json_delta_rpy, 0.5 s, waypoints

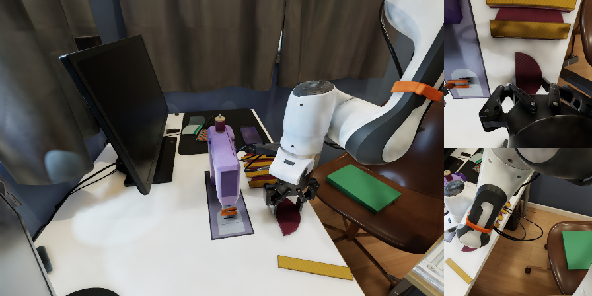R 332 366 8, -2 0 -100, -37 -93 1, 69. Camera 98 691 460, 74 -39 -55, -48 -88 -2

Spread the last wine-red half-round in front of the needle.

{"arm": {"position": {"x": 9.1, "y": -0.6, "z": 2.9}, "rotation": {"roll": -0.2, "pitch": -0.9, "yaw": 0.5}, "grip": 0.67}}
